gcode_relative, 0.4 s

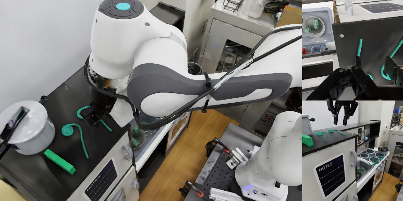R 502 297 428, 20 14 -97, 13 98 17, 44. Camera 215 506 964, 31 -50 -81, -85 -53 0

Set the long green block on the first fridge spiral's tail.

G91 G1 X10.2 Y44.3 Z8.6 A-3.6 B-3.2 C2.4 S44.0
